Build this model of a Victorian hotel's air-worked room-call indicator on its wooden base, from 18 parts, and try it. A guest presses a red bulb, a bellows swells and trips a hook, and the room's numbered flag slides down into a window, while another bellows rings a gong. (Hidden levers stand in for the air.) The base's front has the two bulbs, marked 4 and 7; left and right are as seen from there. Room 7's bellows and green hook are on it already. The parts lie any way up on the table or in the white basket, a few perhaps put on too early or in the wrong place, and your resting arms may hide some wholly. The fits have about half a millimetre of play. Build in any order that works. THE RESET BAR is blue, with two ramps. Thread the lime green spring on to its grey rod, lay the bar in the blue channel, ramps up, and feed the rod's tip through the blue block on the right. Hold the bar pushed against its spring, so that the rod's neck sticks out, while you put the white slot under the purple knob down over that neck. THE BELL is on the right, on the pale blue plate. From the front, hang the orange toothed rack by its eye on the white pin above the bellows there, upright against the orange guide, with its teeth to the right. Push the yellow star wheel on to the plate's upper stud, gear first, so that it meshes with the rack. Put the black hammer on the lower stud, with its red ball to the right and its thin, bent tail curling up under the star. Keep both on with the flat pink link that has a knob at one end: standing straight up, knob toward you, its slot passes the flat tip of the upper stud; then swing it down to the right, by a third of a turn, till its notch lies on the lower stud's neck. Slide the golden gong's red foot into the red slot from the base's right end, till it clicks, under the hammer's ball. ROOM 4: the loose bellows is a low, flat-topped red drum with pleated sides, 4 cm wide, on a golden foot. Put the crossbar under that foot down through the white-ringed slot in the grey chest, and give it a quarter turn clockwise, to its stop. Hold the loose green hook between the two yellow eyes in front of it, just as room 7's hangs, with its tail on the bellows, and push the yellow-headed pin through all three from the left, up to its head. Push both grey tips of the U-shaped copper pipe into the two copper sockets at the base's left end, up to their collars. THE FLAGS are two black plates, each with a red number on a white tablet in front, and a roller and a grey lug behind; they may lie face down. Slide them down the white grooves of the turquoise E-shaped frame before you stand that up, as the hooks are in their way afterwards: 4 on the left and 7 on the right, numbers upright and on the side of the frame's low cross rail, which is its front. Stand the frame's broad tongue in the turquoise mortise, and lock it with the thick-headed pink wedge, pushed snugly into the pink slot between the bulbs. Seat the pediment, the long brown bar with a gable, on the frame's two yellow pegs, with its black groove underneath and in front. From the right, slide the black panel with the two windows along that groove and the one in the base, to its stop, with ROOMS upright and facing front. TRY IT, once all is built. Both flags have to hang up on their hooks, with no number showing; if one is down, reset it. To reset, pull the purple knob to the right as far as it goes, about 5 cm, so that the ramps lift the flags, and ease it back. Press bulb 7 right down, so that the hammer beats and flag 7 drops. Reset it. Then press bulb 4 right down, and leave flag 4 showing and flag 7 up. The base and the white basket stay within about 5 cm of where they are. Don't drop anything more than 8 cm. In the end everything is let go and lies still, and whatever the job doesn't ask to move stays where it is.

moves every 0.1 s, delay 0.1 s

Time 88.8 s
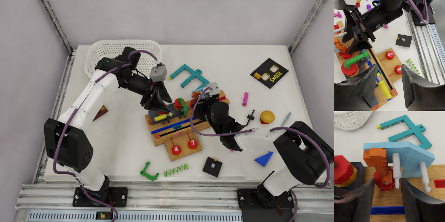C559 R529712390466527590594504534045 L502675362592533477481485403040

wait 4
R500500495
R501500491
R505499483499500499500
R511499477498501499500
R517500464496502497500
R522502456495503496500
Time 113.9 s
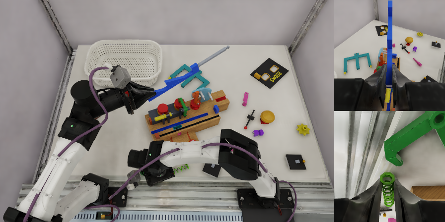C559 R499739322501600501466499594020 L488658359591498541541501409009

R510472503512494499490 L499579486513512505492
R515465502519489501490 L498572484513510503492
R532456503528483503490 L498556482513509502492
R548450507536479505490 L498545482512508501492
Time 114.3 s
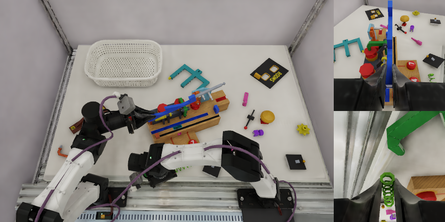C559 R504734321504599515459488590020 L487685355594502534534505406009

R558448519542478508490 L498533483512506500492
R557447529545478512490 L497531483510506500492
R554447540545482515490 L497534481507505501492
R551445545545485517490 L496535480505504501492
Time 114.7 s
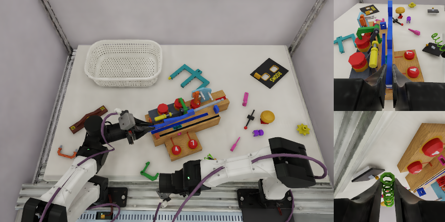C559 R527721325492587549442456568020 L486695351595500530530511405009

R547444549540491516490 L497529483503504501492
R545443549536496514490 L498521487502503501492
R540446550527501509490 L499510492503502501492
R541451553520505504490 L500508494
